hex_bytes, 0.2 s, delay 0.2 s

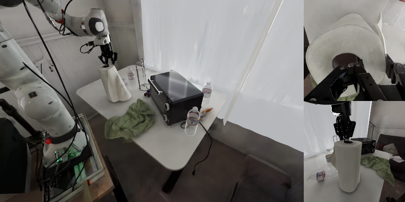R -334 354 878, -3 100 0, 76 3 64, 37. Camera 633, -4 63 78, 100 7 0

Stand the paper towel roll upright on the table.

8048047FC81080B80EFF0
